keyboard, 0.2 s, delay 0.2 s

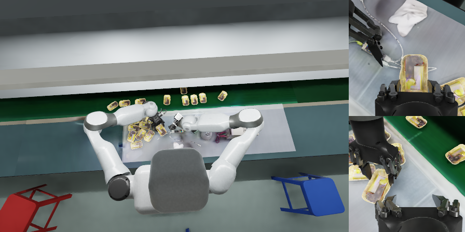R -32 1254 366, -39 88 26, 57 1 82, 80. L -123 1292 324, 19 95 -25, -80 0 -60, 60. Camera 1374, -1 95 32, 100 1 0

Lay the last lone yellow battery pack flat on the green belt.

R> a9 f5 s10 k1 q4 l1 L> d5 r1 w7 q8 l1 x20
